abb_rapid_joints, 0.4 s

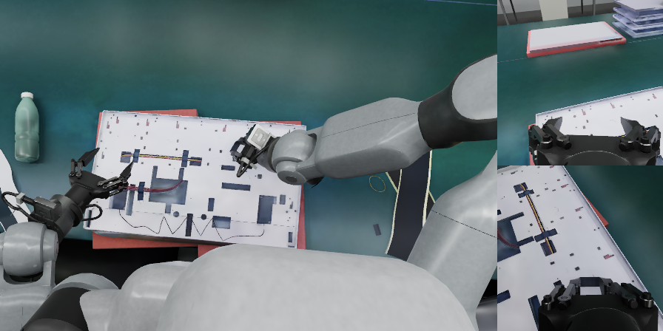R joints 48 72 -114 118 109 -5 20, 377 57 131, 25 45 -85, 91 -40 5, 30. L joints 116 -68 -72 -137 -24 33 30, 304 331 222, 80 -21 -56, -27 -96 -2, 89. Camera 115 -2 1073, 22 2 -97, 9 -100 0
T_ROB_R: MoveAbsJ [48.2,71.6,-114.3,118.2,108.5,-5.4,20.3], vmax, fine, tool0;
T_ROB_R: g_MoveTo 30.0;
T_ROB_L: MoveAbsJ [115.8,-68.5,-72.1,-136.9,-24.4,32.9,30.3], vmax, fine, tool0;
T_ROB_L: g_MoveTo 89.4;

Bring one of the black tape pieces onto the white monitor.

T_ROB_R: MoveAbsJ [45.9,71.9,-113.6,116.4,107.4,-5.8,20.5], vmax, fine, tool0;
T_ROB_R: g_MoveTo 0.0;
T_ROB_L: MoveAbsJ [111.3,-64.7,-61.3,-138.1,-24.8,38.3,18.2], vmax, fine, tool0;
T_ROB_L: g_MoveTo 71.9;
